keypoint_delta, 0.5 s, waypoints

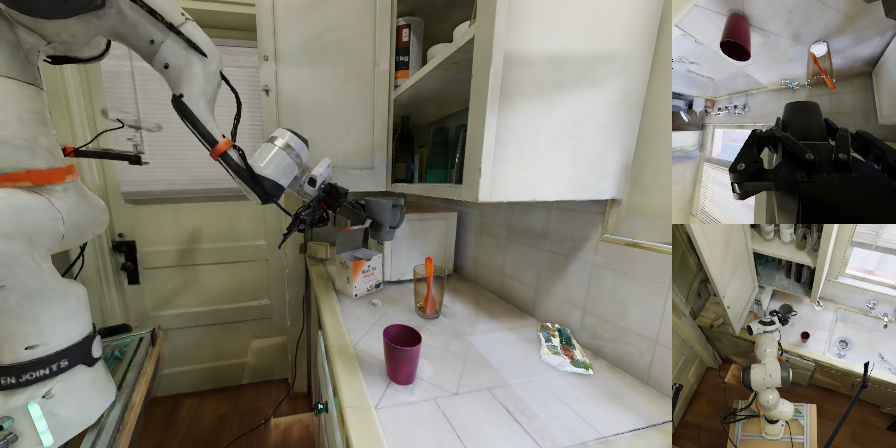R 110 111 593, 85 47 -24, 27 1 96, 75. Camera 384, 0 18 98, 100 1 0

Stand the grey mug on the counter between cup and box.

R476676512501496519490495438
